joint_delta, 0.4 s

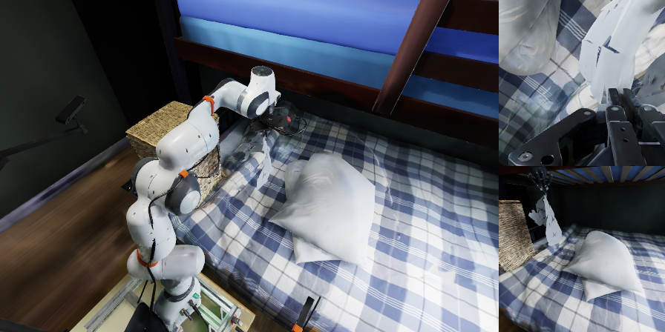R joints 37 4 -41 -87 7 105 -49, 640 -2 583, 23 6 -97, -69 72 -12, 9. Camera -107 -417 1258, 58 38 -72, 56 -83 0

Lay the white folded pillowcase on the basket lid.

R512539515581541473563491
